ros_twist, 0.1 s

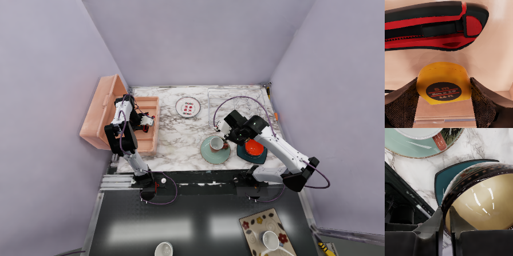R 167 -198 200, 24 10 -96, 88 -45 18, 7. L 330 411 97, 0 -8 -100, -100 8 0, 62. Camera -167 41 950, 49 0 -87, -1 -100 0

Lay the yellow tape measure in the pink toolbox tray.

right_twist: {linear: {x: 0.000, y: 0.000, z: 0.000}, angular: {x: 0.00, y: 0.00, z: 0.00}}
right_gripper: {position: 0.000}
left_twist: {linear: {x: 0.000, y: 0.000, z: 0.000}, angular: {x: 0.00, y: 0.00, z: 0.00}}
left_gripper: {position: 0.050}
